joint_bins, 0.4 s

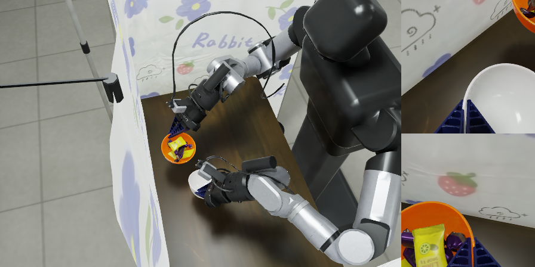R joints -25 -24 15 -118 -18 70 -69, 510 -119 209, 78 28 -56, 28 -96 -7, 4. L joints -47 62 -53 -119 32 51 53, 467 98 185, 64 -39 -66, -62 -77 -14, 5. Camera 574 544 1282, -13 -51 -85, -97 26 0

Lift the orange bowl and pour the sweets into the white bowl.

127 134 145 121 167 129 128 0 117 118 124 159 177 112 142 0
